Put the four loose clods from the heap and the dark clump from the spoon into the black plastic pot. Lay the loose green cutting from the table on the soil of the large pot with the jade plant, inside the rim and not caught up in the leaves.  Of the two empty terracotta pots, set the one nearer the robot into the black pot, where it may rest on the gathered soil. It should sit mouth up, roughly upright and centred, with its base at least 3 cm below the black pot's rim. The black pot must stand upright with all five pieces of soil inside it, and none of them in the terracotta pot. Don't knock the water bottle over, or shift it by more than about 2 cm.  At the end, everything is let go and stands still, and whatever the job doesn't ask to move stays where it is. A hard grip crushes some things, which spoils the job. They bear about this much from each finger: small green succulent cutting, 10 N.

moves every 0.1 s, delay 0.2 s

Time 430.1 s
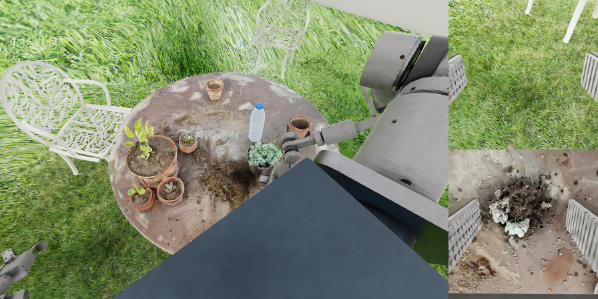C555 R551726349491600505541499591064e616599356 L319720293455568558580501561080e401629199 E464554

R500503500
R500503500
R499504500
R500502500500500501495
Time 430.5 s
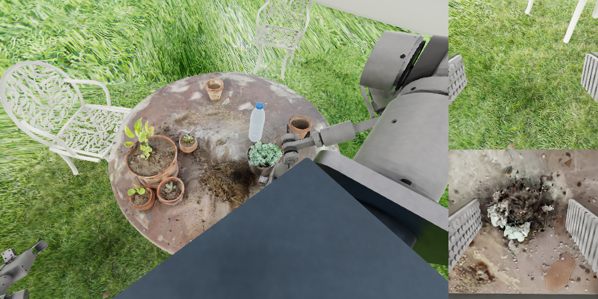C555 R551727349491600505541499591064e615600355 L319720293455568558580501561080e401629199 E464554

R500500499500500500495
R501500499500500500495
R500500500500500500495
R500500500500500500495
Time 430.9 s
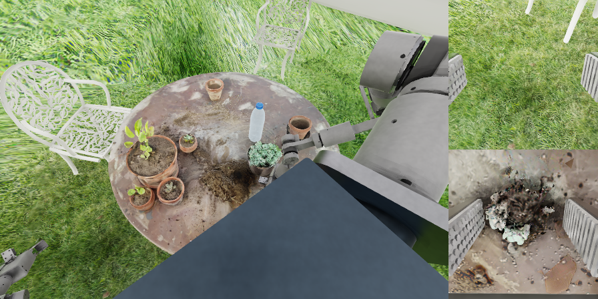C555 R550728350491599505541499591060e615600355 L319720293455568558580501561080e401629199 E464554

R500500500500500500495
R500500500500500500495
R500499500500500500495
R500499500500500500495
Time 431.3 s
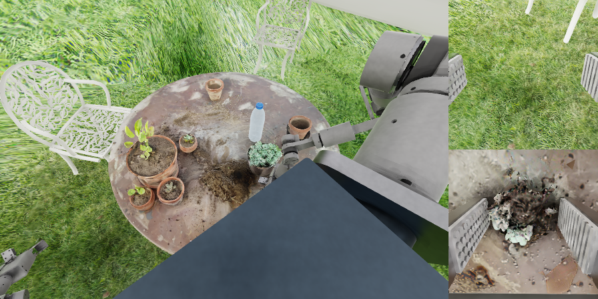C555 R550728349491599505541499591053e615601355 L319720293455568558580501561080e401629199 E464554

R500500500500500500495
R500500500500500500495
R500499500500500500495
R500500500500500500509
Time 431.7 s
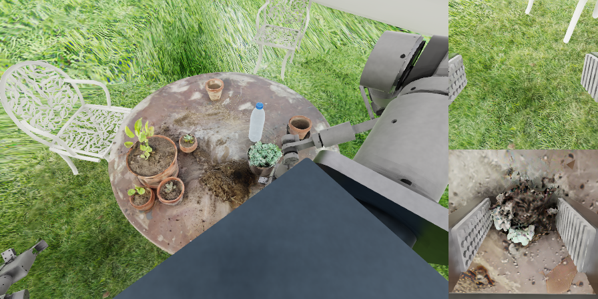C555 R550728349491599505541499591050e615601355 L319720293455568558580501561080e401629199 E464554

hold
hold
hold
R501493499
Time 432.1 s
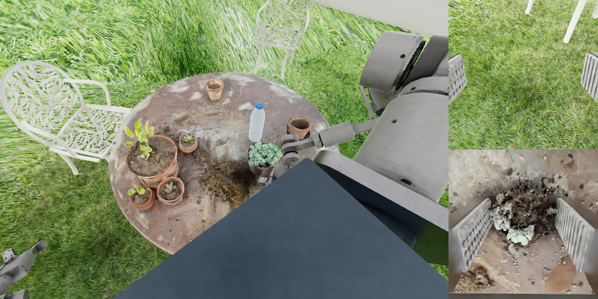C555 R550728349491599505541499591049e615600355 L319720293455568558580501561080e401629199 E464554

R501488499
R502486500
R502486500
R501491500
R500496500
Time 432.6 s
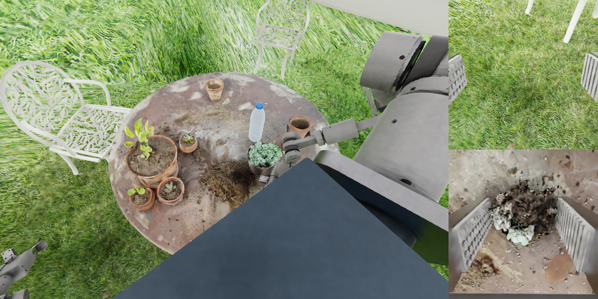C555 R551723349491599505540499591049e617598356 L319720293455568558580501561080e401629199 E464554

hold
hold
hold
R500494500
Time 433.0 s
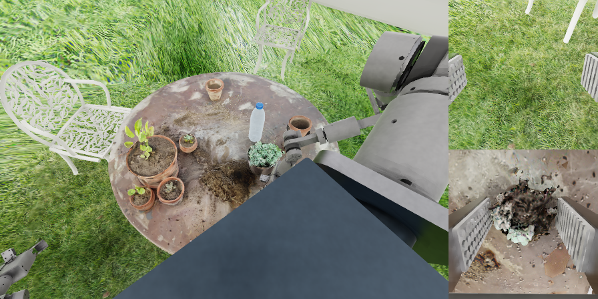C555 R551722349491599505540499591049e618597357 L319720293455568558580501561080e401629199 E464554

R498488499
R497486499
R498486499
R498487499
R494489498500499501500
